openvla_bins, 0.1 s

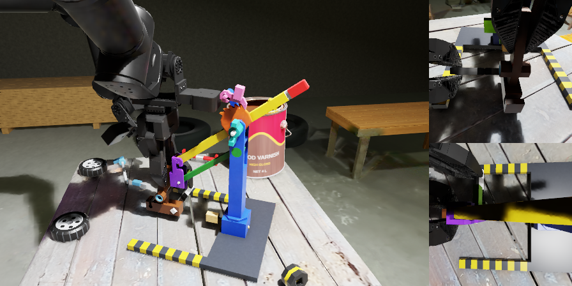R -110 83 701, 2 90 43, -30 41 -86, 12. L -69 107 798, 58 80 -11, -67 55 49, 12. Camera 467, 0 -91 -41

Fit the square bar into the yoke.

127 128 128 128 128 128 0 128 129 127 128 128 128 0
